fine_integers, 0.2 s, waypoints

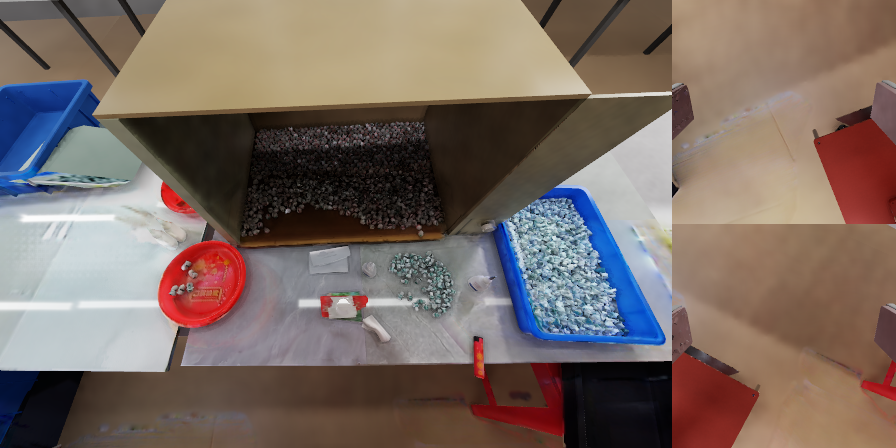R 522 -256 154, 36 20 -91, 48 -88 0, 94. L 563 272 103, 16 -6 -99, -36 -93 0, 94. Base. Camera 746 -139 589, 45 3 -89, 2 -100 -2
52176,-25631,15441,-28811,-7338,-6169,9400,56342,27216,10281,30486,-5715,2570,9400,0,0,0

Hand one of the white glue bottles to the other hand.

52208,-25633,15538,-28813,-7312,-6244,9400,56301,27174,10264,30448,-5716,2703,9400,193,-54,0
